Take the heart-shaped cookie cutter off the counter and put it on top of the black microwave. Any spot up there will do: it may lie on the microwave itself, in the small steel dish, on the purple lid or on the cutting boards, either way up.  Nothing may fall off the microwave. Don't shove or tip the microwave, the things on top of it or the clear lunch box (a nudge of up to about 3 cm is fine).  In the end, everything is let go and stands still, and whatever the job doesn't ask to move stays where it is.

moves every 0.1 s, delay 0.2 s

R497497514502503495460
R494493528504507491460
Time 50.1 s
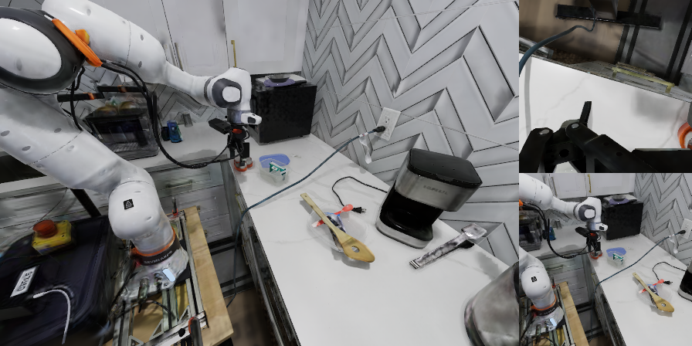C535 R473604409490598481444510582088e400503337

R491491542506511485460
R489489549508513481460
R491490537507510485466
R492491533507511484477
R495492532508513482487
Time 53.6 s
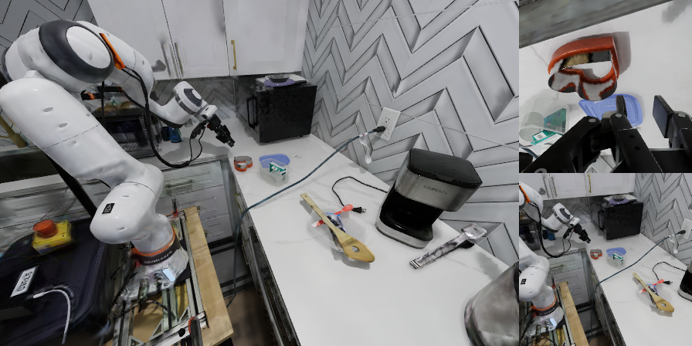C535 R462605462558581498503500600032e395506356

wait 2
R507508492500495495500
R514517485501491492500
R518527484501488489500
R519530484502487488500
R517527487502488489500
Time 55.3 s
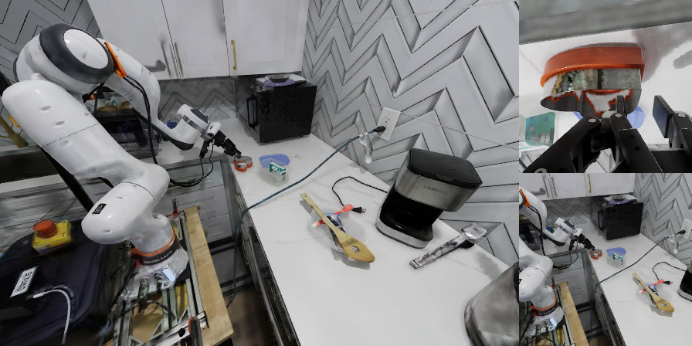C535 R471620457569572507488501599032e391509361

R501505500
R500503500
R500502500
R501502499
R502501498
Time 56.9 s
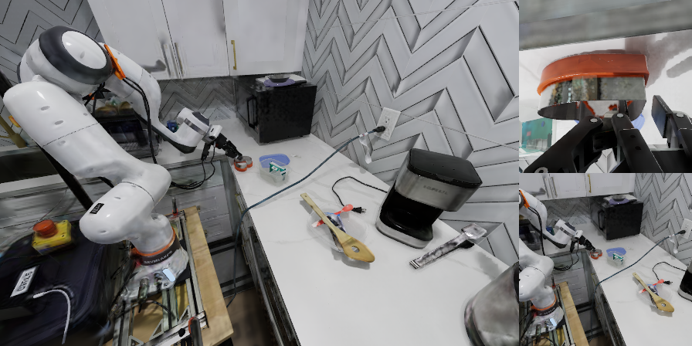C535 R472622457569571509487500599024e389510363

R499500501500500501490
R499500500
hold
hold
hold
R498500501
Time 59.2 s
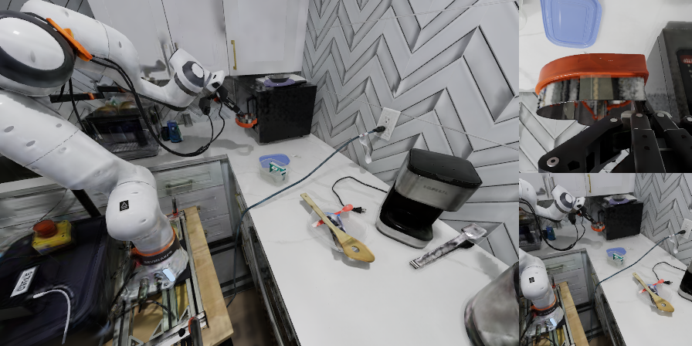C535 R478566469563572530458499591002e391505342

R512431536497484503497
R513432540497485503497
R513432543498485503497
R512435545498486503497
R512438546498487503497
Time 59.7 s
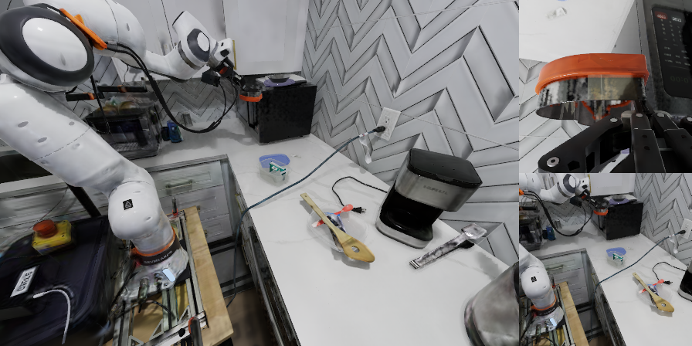C535 R484541480557572540442500582002e401504344

R509447542498489503497
R507455538499491503497
R502469527499493502497
R499478517499495501497
R496484508499497500497
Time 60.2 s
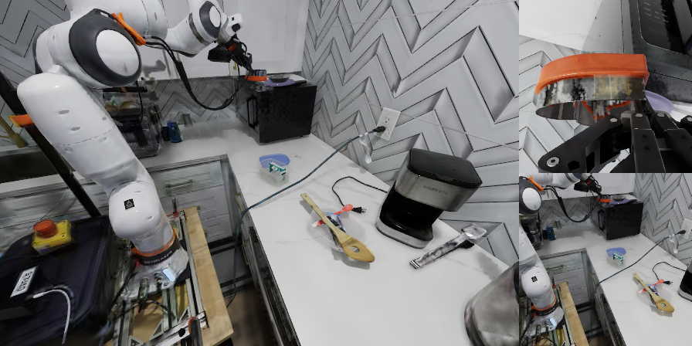C535 R489524493550574546433500574002e414504353

R494486503
R493486500
R492486499
R494488498
R497492498
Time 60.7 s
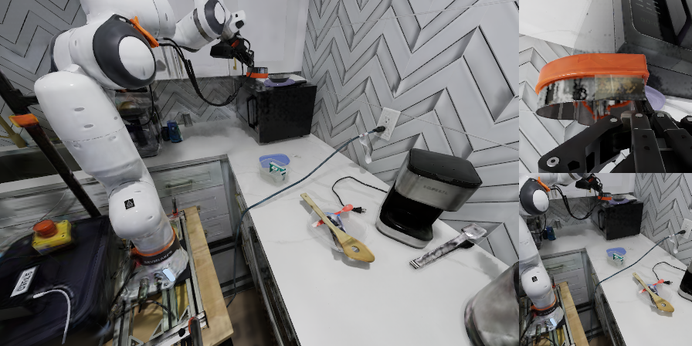C535 R490521497547575547431499572003e419505357

R500497498
R501500498
R501502499
R501502499
R501502499
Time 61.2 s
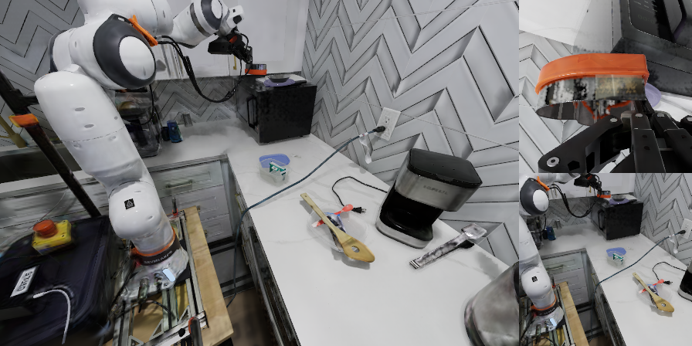C535 R489519497548574547430500571003e419505357

hold
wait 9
R495500514501497499497
R491500529502493499497
R488502543503488499497
R487502554504485499497
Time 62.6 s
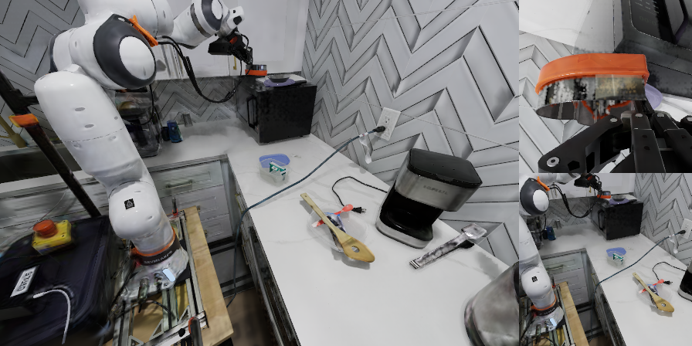C535 R488519497548575547430501571003e419505357

R488502558504484499497
R489502560505482499497
R489503562505481499497
R490503560505481499497
R491505560505481500497
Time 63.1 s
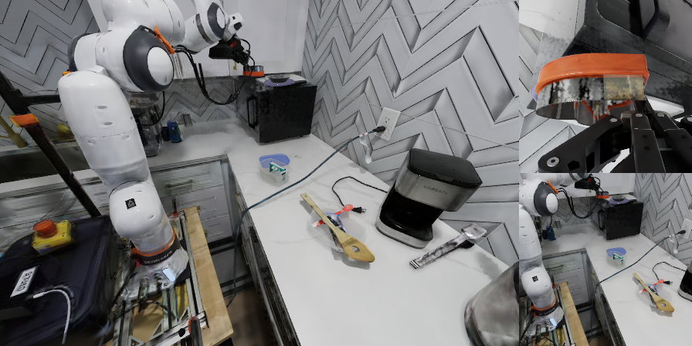C535 R483522512541572556419501558003e425508364

R491507560505481500497
R491508560505481500497
R493512560506482500497
R496516559506483500497
R498517556505485500497
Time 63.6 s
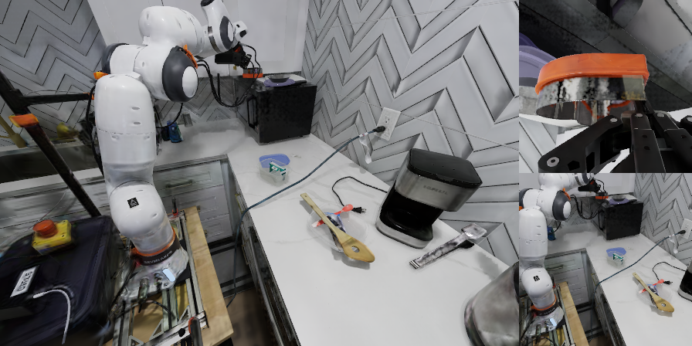C535 R480526529529570566408501539003e434514373

R499511543504489500497
R500510537504493500497
R500509532504495500497
R500509529503496500497
R500509527503497500497
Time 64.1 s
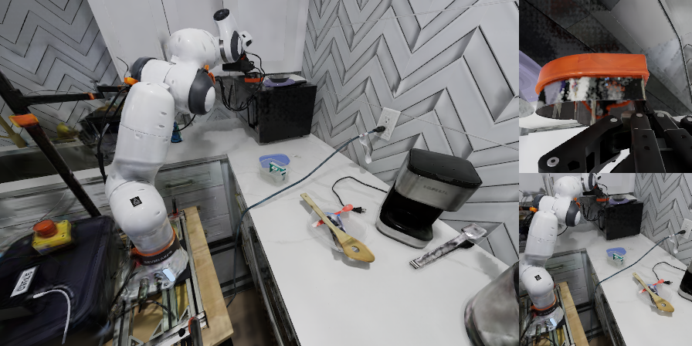C535 R480533542520568571403501526002e441523384

R500507523503498500497
R501506520503498500497
R501506518
R501505517
R501506516
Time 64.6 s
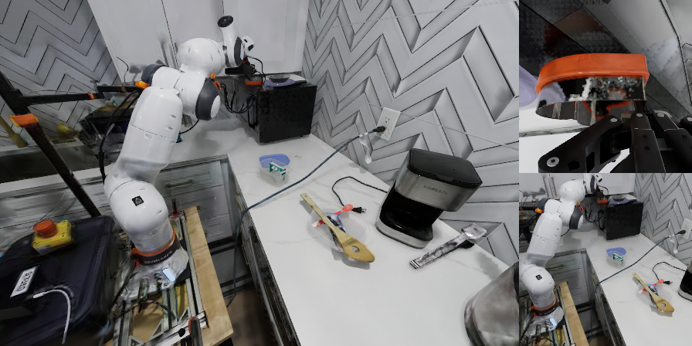C535 R480537547518567572403500524002e443528388

R501506516
R501506516
R500504514
R499501513
R499500511
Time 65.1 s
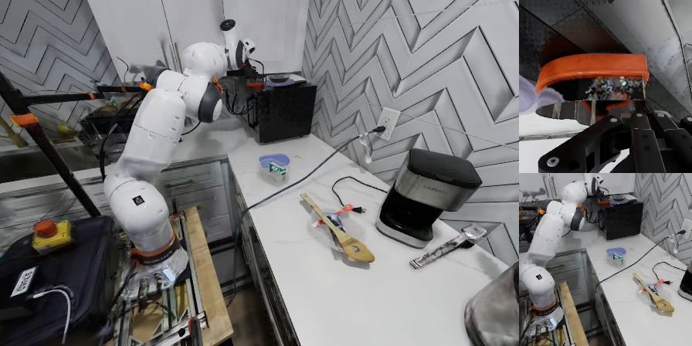C535 R481539549517567572403500523002e443530390

R498499510
R498500509
R498500509
R498500509
R499500507
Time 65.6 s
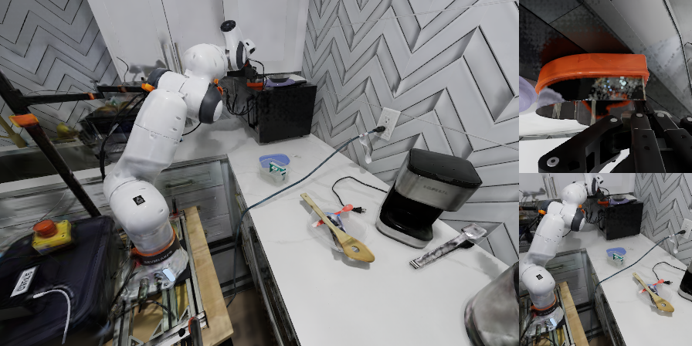C535 R482540550517566573403500523002e443531391

R500500504
hold
hold
hold
hold
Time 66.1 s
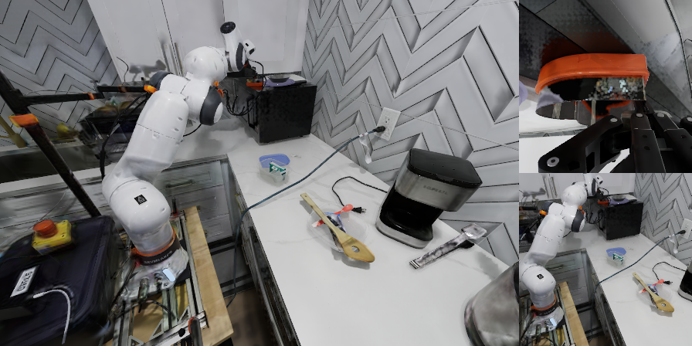C535 R481540553517565574403500523002e443533393

hold
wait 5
R500500498499500500525
R500500498499500500525
R500500498499500500524
R500500498499500500514
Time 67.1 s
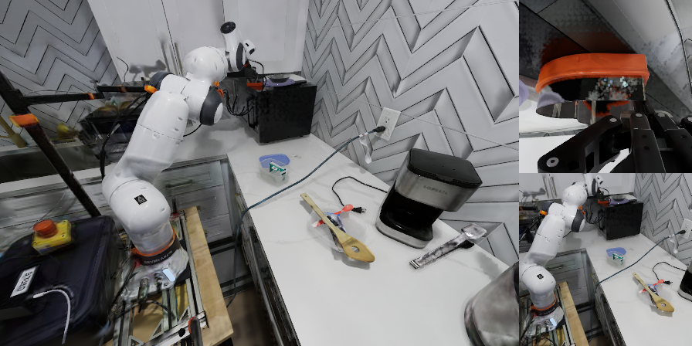C535 R481540553517565574403500523008e443533394

R500500498499500500505
hold
hold
hold
hold
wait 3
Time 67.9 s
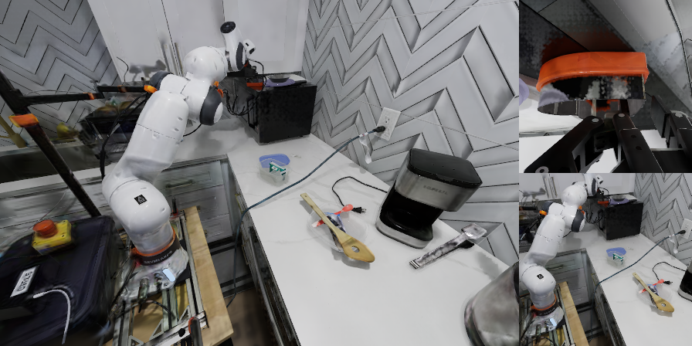C535 R481539552517565574403500523027e443533393

R499491493
R497480487
R494468477
R490459468
R487458460499500502540
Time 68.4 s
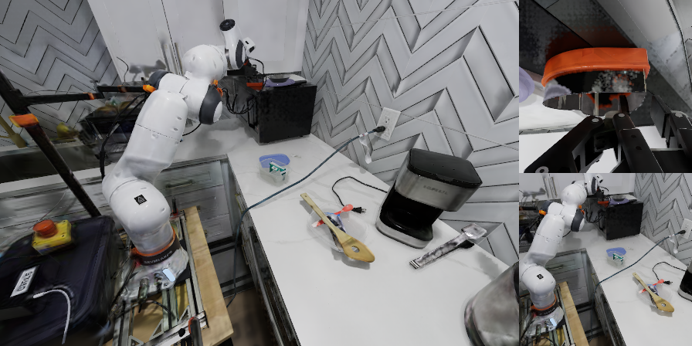C535 R482536551518565573403501523027e443531392

R484461455499500502540
R485470456498499502540
R486478459498499501540
R490492471498500501539
R493502483498500501529
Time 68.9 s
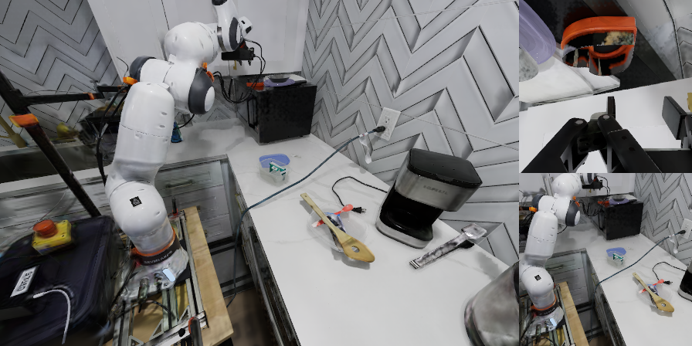C535 R479518538518564574403500523053e440522382

R494509492499500501520
R495510497499499502511
R496508498
R497505498
R498502499
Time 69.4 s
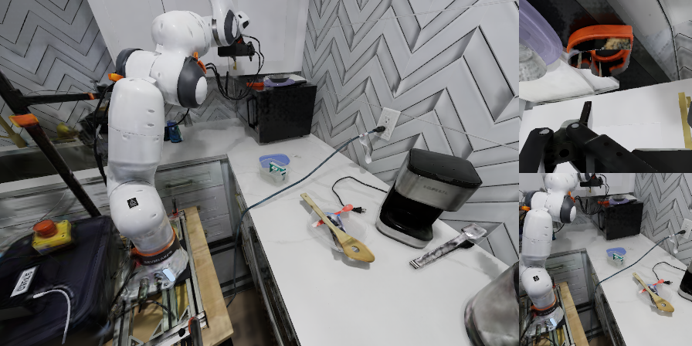C535 R477516533519566573403502523087e437517377

hold
R499498501
R499498502
R500499502
hold
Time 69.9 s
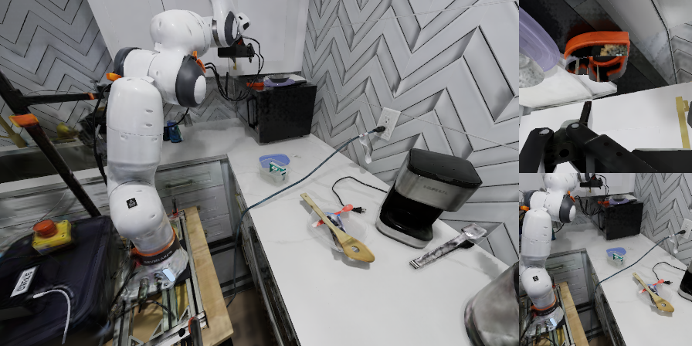C535 R477517532517567573403500523087e437516376

hold
hold
hold
hold
hold
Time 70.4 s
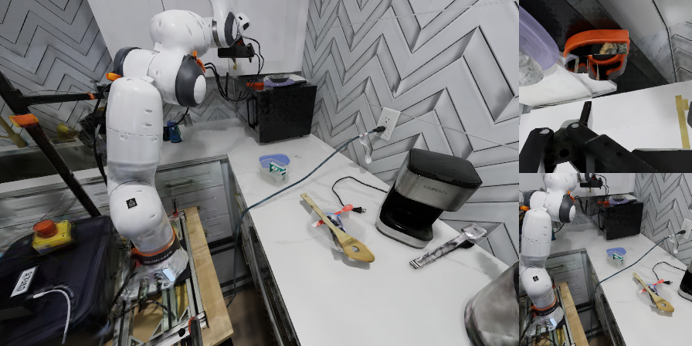C535 R477517532517566573403500523087e437516376

hold
hold
hold
hold
hold
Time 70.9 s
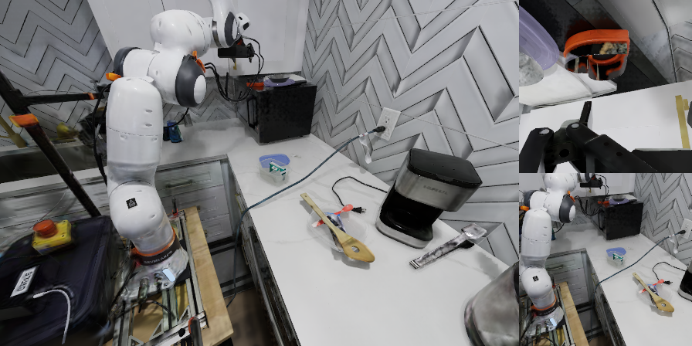C535 R477517532517566573403500523087e437516376

hold
hold
hold
hold
hold
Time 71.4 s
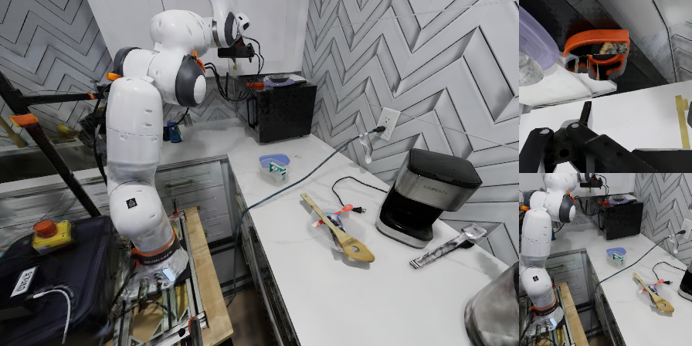C535 R477517532517566573403500523087e437516376

done
